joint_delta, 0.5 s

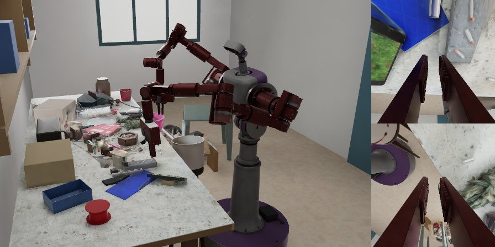R joints 49 59 -29 -98 121 80 0, 407 -281 120, 1 0 -100, 82 -57 1, 13. L joints -36 77 25 -68 -122 86 -49, 587 200 87, -7 2 -100, 4 -100 -2, 13. Camera 962 1676 790, -32 -88 -34, -94 34 0

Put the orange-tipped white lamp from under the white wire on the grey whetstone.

R500500500500500500500501 L428381488260530455499499
